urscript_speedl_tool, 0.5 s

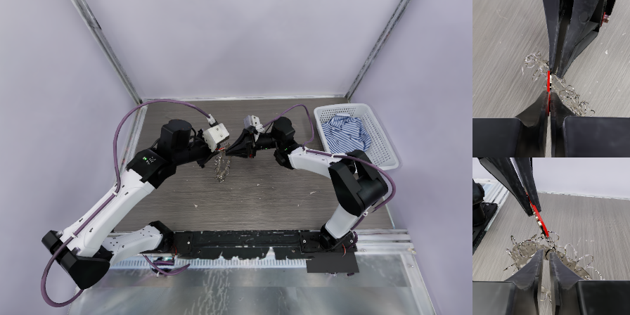R -43 635 388, -99 -3 -15, -15 1 99, 8. L -80 594 367, 67 52 53, 51 21 -84, 3. Camera 856, -2 87 49, 100 3 0

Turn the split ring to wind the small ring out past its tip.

speedl(in_tool([0.001, 0.002, 0.000, -0.01, 0.00, 0.00]), a=5) # right
rq_move(230) # right
speedl(in_tool([-0.001, 0.000, 0.000, 0.00, 0.00, 0.00]), a=5) # left
rq_move(255) # left
